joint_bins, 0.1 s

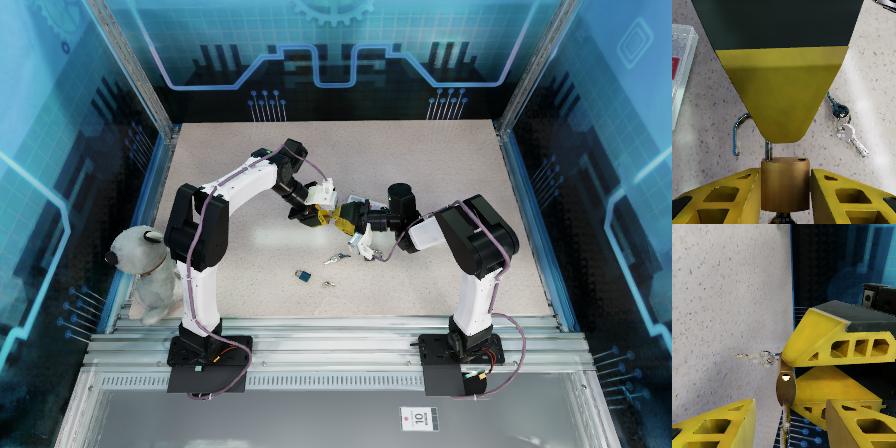R joints 25 109 40 47 -53 -107, 319 -8 105, 17 96 -21, 5 21 98, 33. L joints -26 115 89 -54 39 72, 324 30 102, -16 -61 -78, -97 22 3, 24. Camera -190 -7 946, 51 0 -86, -1 -100 -1

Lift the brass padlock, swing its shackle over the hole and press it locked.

128 127 128 126 128 127 93 128 128 128 128 128 128 0
